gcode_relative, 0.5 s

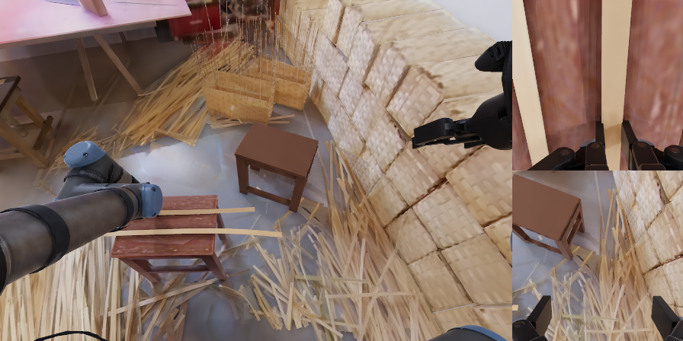R 378 -337 787, 48 -2 -88, -1 -100 2, 88. L 436 343 385, 0 -21 -98, 100 3 -1, 17. Camera 77 -2 1118, 59 0 -81, 0 -100 0

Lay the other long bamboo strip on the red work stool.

T2 G91 G1 X0.0 Y0.0 Z0.4 A0.0 B-0.1 C-0.4 S30.4
